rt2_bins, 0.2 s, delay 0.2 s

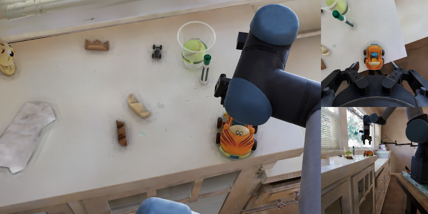R 448 -368 138, 0 0 -100, -64 -77 0, 85. Camera 162 25 1004, 39 -24 -89, -52 -86 0

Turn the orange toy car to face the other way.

0 128 128 118 128 128 128 0
